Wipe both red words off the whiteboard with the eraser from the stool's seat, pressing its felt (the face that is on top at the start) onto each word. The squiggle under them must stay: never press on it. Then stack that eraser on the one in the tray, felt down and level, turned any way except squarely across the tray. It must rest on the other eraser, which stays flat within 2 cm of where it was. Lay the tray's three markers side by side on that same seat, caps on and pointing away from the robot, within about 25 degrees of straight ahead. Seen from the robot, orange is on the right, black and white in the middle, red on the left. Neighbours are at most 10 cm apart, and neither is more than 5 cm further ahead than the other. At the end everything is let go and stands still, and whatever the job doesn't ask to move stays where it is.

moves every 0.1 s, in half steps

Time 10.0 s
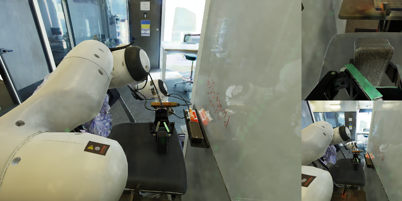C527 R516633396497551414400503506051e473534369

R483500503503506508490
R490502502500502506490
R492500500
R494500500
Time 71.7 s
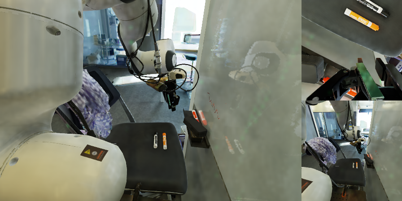C527 R533603427519598498453511588024e473482335

R605464514461374483500
R606478516461378480500
R606508516458392474500
R606534516458406469500
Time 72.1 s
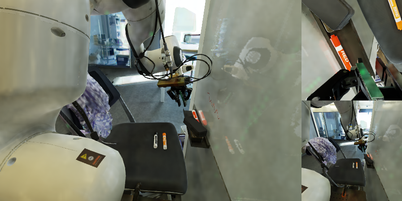C527 R547599429531595496416529545024e477485337

R602558517462422464500
R598574519466434460500
R575558514477454469500
R553532511484472479500
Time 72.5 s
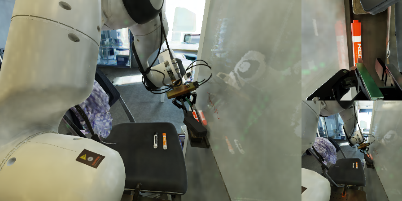C527 R558610430546589495412546515024e479491344

R533504509490484488500
R524486509493490490500
R519480507494492492500
R518484501494492492500
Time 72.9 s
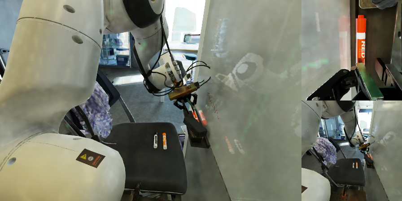C527 R560610432548588496413548510024e480493346

R513490498494496494500
R508496497496498496500
R504500496
R501502496
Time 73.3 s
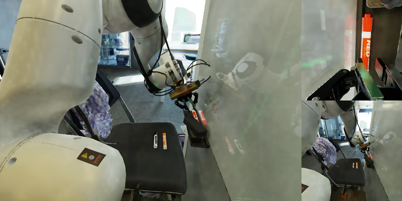C527 R561609431550586496414550508024e479493346

R500502497
hold
hold
hold
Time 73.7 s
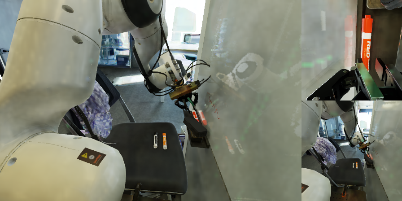C527 R561609431550586495414551508024e479493346

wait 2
R503508500
R506514500
R510518501
R513522501
R516524501
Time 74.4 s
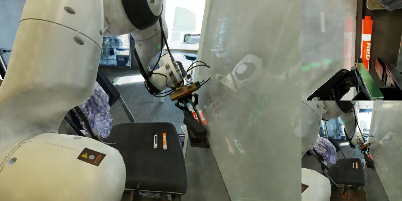C527 R562611431550586494414551507024e479494347

R516524504
R514520505
R513518507
R513516507
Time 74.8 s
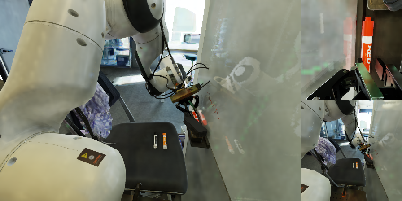C527 R563614430551586492414551507024e480496348

R513514507506500503500
R513514507506500503500
R512516508506500503500
R510516510506498503500
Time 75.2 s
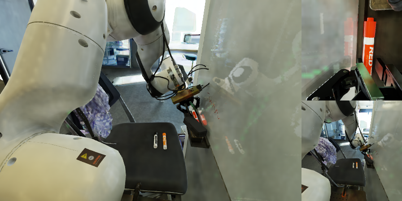C527 R565615430551586492414551507024e481497349

R507514510506498503500
R504510510507498501500
R504508510507498501500
R504508507506498503500
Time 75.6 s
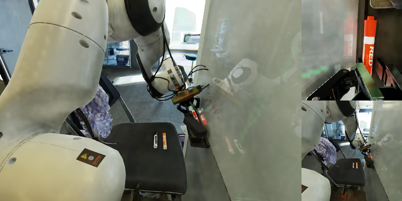C527 R565616430551586492414551507024e481497349

R504508507506500503500
R503508503
R500508503
R497506500
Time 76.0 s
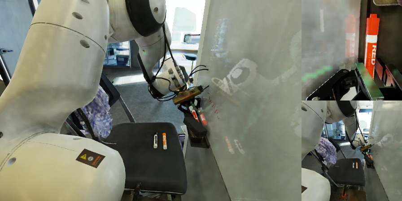C527 R566616431551586494414551508024e481498349

R494506500
R494506500
R494506500
R494506500501500501476
R494506500501500501476
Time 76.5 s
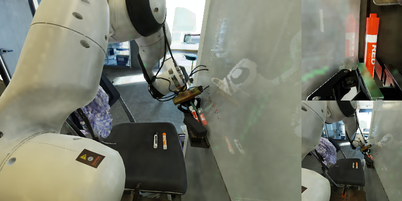C527 R566616431551586494414551507019e481498349

R494506500501500501478
R500504497501500501483
R500502497501500501483
R500502494501502501483
R500502494
R500502494
R500502494
R500502494
R493474499
R484446502
R460422504506512511490
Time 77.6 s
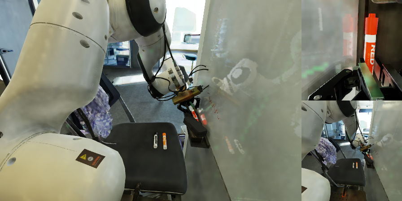C527 R565615432550586495414550509017e481497349

R436402506510524521490
R400408501519552541490
R371424496527574553490
R364454484528598549490
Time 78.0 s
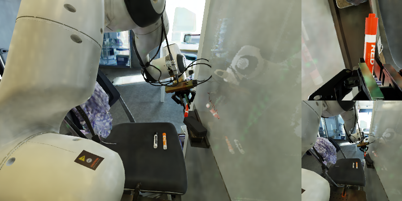C527 R552606435531595496412530537017e480491344

R365478474526612539490
R369498464521620528490
R369512455516626521490
R370516448512628517490
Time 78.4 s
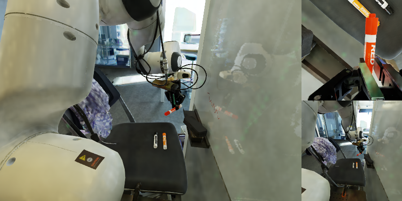C527 R535608433514599496447511584017e477488342

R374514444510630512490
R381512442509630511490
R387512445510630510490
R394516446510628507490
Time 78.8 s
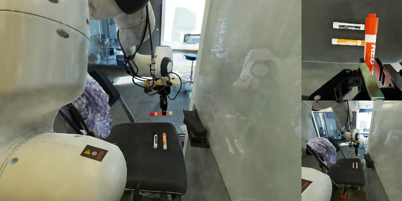C527 R521612429506600495501505600017e473486340

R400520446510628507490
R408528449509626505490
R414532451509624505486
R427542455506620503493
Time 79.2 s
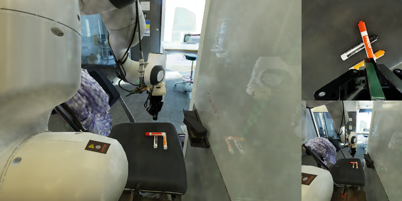C527 R507620425501600499567500575000e468484339

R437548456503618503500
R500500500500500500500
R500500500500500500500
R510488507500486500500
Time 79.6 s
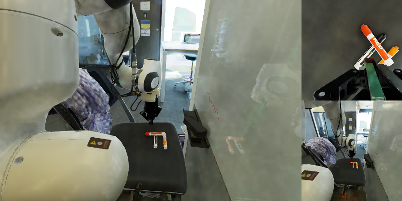C527 R503625423500600500584500555000e466484340

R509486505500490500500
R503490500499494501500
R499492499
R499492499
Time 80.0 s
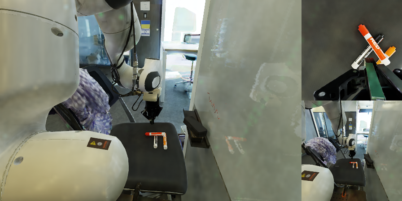C527 R504624423501600500583499556000e466484340

R499492499
R497492497
R497494497
R496494496
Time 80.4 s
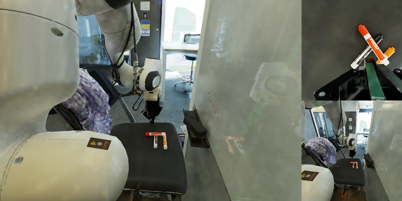C527 R504624423500600500582500558000e466484340

R496496496
R496496496
R496498499
R496498499
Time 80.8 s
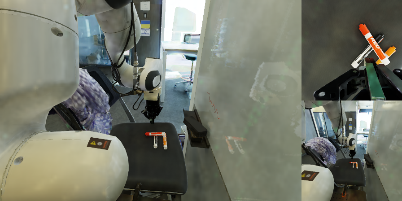C527 R504624423500600499582500558000e466484340

R496498499
hold
hold
hold
hold
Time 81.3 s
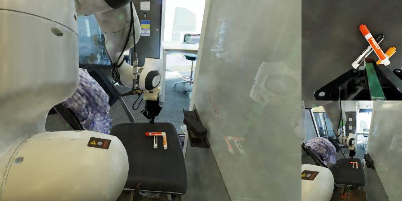C527 R504623423500600499582500558000e465484340

R510508504493476487534
R519518509485452478534
R529536516478430468531
R536552526472422463522
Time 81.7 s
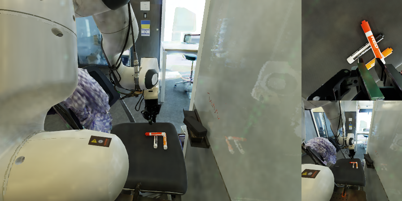C527 R505624423509599495567498574026e464486342

R546576533472420460513
R553592537472420460500
R545576534481442471500
R535554530490464482500
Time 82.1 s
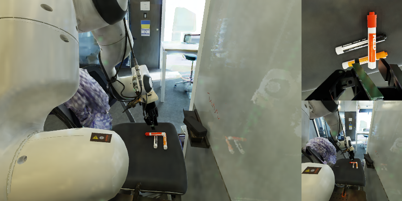C527 R509633425527596488539501592034e460493349

R525532526497482489500
R520514522500488492500
R515508519501492493500
R510508515501492496500
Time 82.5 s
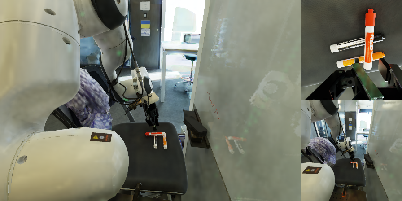C527 R511635427530595488535501594034e459496352

R506510511501494496500
R504512507
R503510503
R501506501
